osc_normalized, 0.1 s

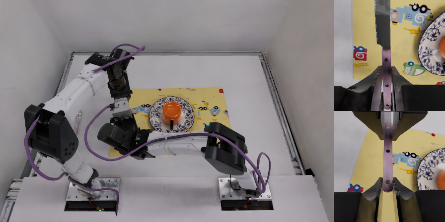R 252 167 158, 93 20 -31, 23 -97 6, 12. L 328 183 169, 31 3 -95, 21 -98 4, 12. Camera -111 12 851, 49 0 -87, 0 -100 0

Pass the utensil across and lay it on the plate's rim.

[-0.001, -0.004, -0.001, -0.005, -0.001, -0.002, 1.00, 0.000, 0.000, 0.000, 0.000, 0.000, 0.000, 0.33]
